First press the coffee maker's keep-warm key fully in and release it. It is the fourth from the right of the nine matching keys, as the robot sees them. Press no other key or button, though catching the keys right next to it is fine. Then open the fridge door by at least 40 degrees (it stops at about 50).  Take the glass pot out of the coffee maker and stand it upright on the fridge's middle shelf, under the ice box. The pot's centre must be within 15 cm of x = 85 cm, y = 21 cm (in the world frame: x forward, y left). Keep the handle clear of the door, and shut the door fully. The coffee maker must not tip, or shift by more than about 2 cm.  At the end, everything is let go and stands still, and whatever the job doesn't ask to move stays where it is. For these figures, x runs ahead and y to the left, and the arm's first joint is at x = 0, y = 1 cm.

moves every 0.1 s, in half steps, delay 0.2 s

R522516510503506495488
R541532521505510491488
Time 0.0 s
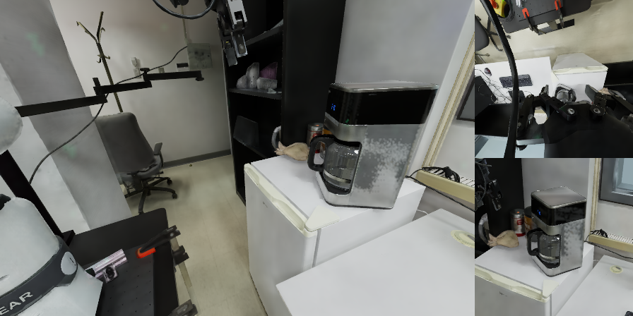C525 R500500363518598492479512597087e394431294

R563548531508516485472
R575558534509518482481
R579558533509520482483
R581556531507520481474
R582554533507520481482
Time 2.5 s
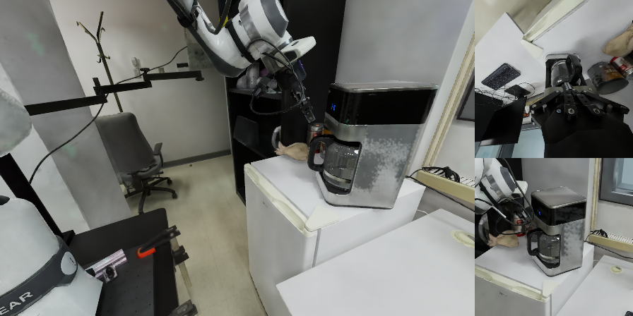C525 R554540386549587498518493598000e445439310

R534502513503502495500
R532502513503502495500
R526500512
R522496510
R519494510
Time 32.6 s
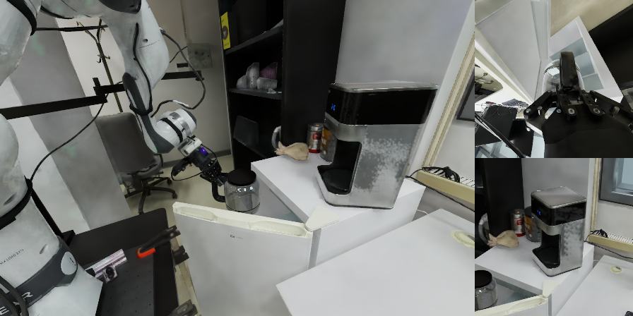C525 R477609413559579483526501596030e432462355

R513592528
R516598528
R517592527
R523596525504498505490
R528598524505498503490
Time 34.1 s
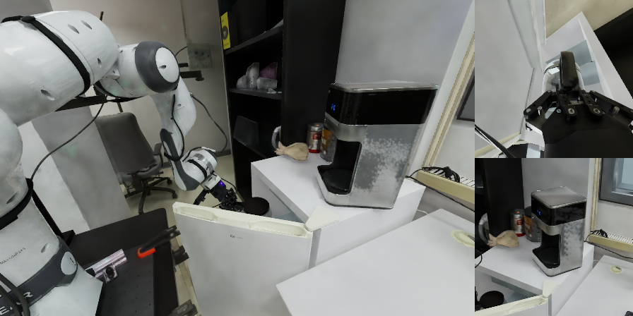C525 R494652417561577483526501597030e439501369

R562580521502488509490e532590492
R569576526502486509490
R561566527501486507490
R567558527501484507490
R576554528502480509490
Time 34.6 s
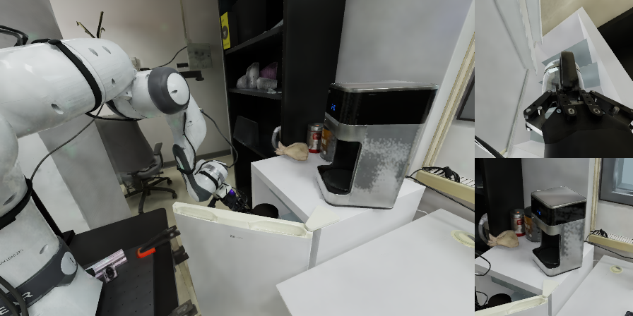C525 R505662418562577486522501598030e443513368

R560542525502484509490
R568536519504484507490
R572530515504482507490
R577526508502482506490
R581524500502484506490
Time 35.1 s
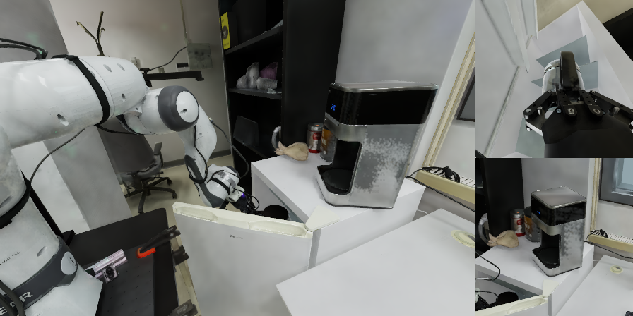C525 R517667420562578490515501599030e448522365

R577524496502486506490
R572524492504488507490
R563524491504488507490
R558524491504490507490
R552524493502490506490
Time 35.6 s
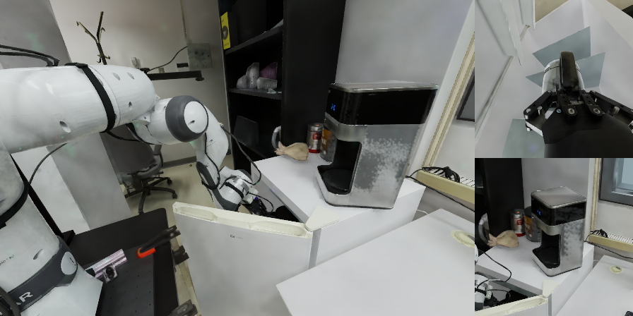C525 R531668418562578492510502599030e454528361

R546524496502492506490
R540524498504492505490
R536524499505492506490
R530524498505492506490
R528524500505494506490
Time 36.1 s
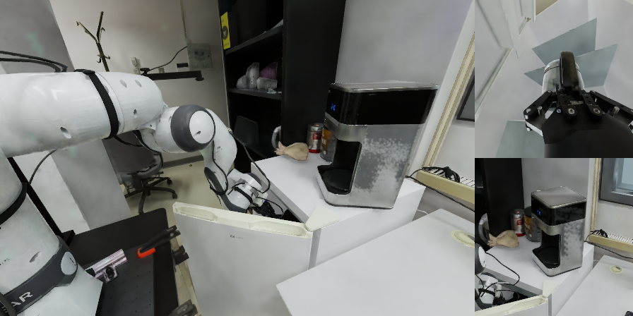C525 R539670414563578493509502600030e458532357

R521522503505494506490
R518522506505494506490
R515522506505494506490
R514522507504494507490
R514524507504496507490
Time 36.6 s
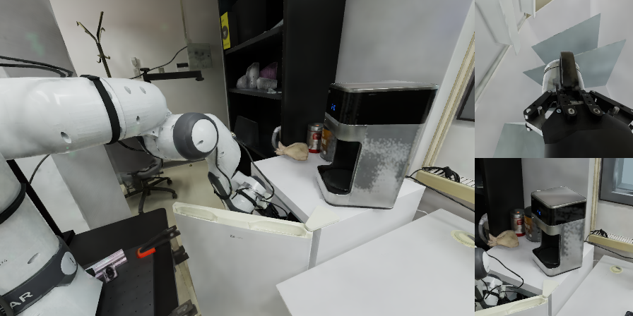C525 R543672413563577493508502600030e459536354

R514528507505496509490
R511528507506496508490
R508524506506496508490
R504520507505498506490
R502516509504496507490
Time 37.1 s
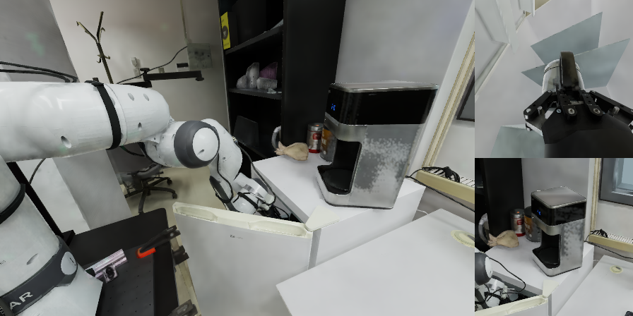C525 R545674413563577494507502600030e460540352

R501512510504496507490
R501512507504498507490
R501510504505498506490
R500508503504498505490
R497508500
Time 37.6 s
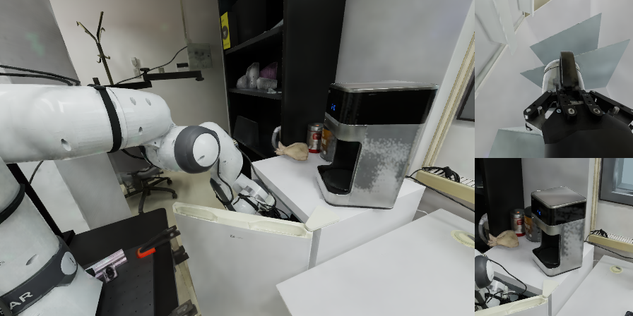C525 R546675414562578495506501600030e460541351

R494508499
R492508499
R492508499
R492506499
R492506499
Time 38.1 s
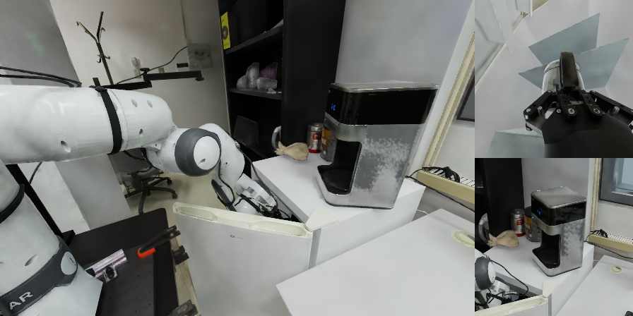C525 R546675414561579496506500600030e461542350

R492504499
R494504499
R496502498500500503521
R500500497500500503521
R500500497500500503521
R505498493500500500514
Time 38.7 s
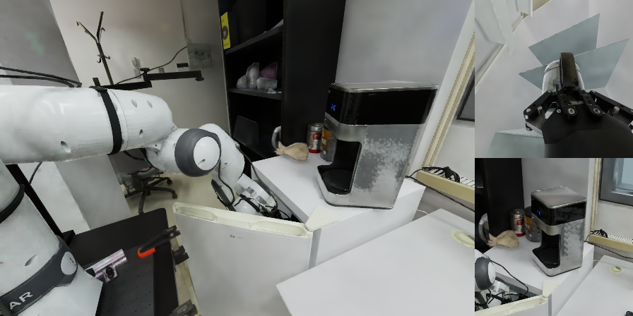C525 R546675414561579497505500600037e461542350

R488486495499502498505
R469476494
R450464493
R437450490
R424430488497502497500
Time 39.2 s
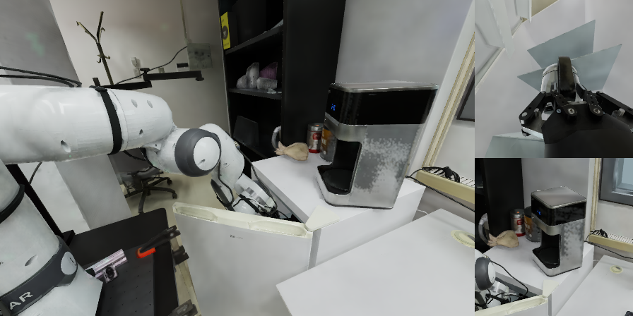C525 R542676416559581499504499600051e460540352

R416416484496502498500
R402402480496502501500
R391390476495502504500
R386380473495502507500
R384374467495500509500
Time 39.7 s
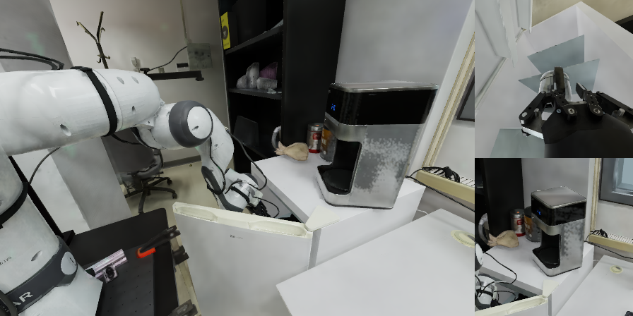C525 R525669421557582501500498600051e455525360

R391364463495500512494
R394358461495498512494
R427386457495500509489
R433380454493496511493
R436374455493494514495
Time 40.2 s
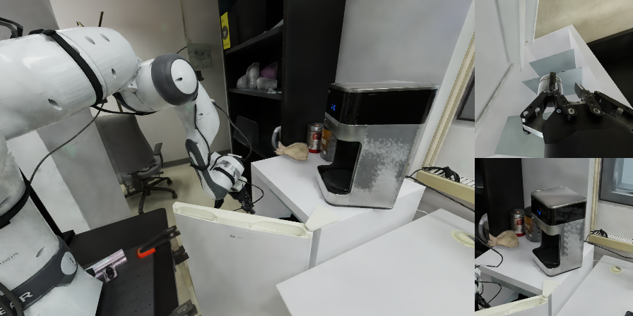C525 R506651425550587503497498600043e449502364

R433362457493492516492
R433350460493490519492
R440364456493492516491
R449382451493494514500
R465420446492498509500
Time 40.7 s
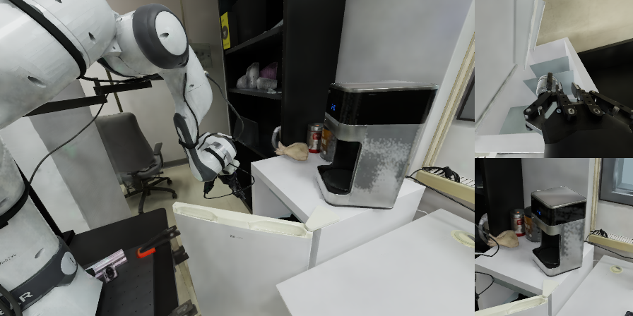C525 R494630427540592507488497599027e448482360

R475452445491502505500
R486476446491504502500
R490486451492504499500
R494488455493506498500
R497486459493506498500
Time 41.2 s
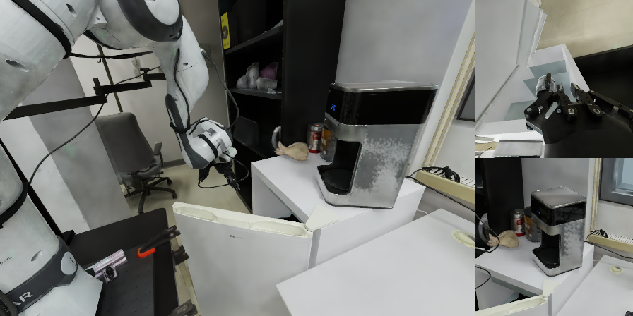C525 R491623425536593507486497599026e449473355

R499486462495506497500
R501486470495504497500
R500490482
R501496492
hold
